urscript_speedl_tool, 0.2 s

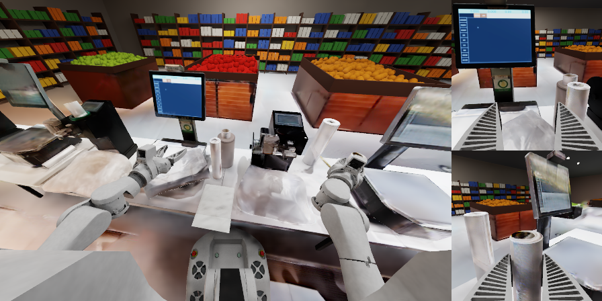R 571 450 421, 76 22 61, 63 0 -78, 51. L -245 446 513, 23 24 94, 97 0 -24, 95. Base. Camera 775, 0 66 75, 100 -1 0

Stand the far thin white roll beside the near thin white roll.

speedl(in_tool([0.059, -0.035, -0.061, -0.03, 0.01, -0.02]), a=5) # right
rq_move(231) # right
speedl(in_tool([0.000, 0.000, 0.000, 0.00, 0.00, 0.00]), a=5) # left
rq_move(51) # left
set_base([0.000, 0.000, 0.00])
